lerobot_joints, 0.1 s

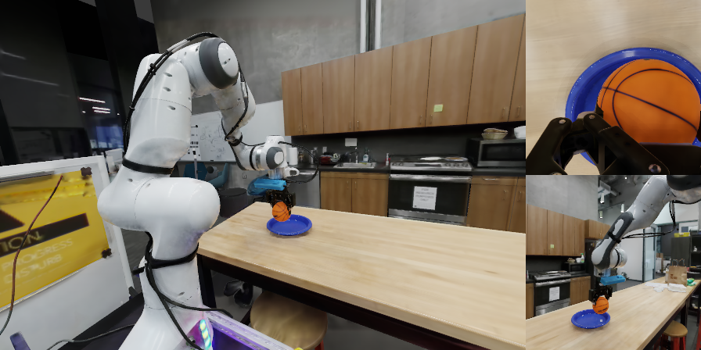R joints 10 15 -11 -127 4 145 5, 558 -13 108, 2 -1 -100, 16 99 -1, 76. Camera -245 -382 477, 85 48 -21, 47 -88 -9
{"j1.pos": 10.1, "j2.pos": 14.7, "j3.pos": -11.3, "j4.pos": -127.2, "j5.pos": 3.6, "j6.pos": 145.2, "j7.pos": 5.2, "grip.pos": 85}

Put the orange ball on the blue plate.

{"j1.pos": 9.0, "j2.pos": 22.2, "j3.pos": -10.2, "j4.pos": -118.3, "j5.pos": 5.8, "j6.pos": 142.3, "j7.pos": 2.9, "grip.pos": 41}
